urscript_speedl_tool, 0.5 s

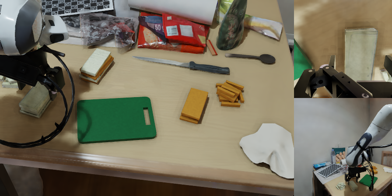R -219 703 614, 0 100 0, -94 0 34, 82. Camera 743, 6 75 66, 100 -8 0

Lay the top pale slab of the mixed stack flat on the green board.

speedl(in_tool([-0.102, -0.052, -0.082, 0.01, 0.00, 0.02]), a=5)
rq_move(17)
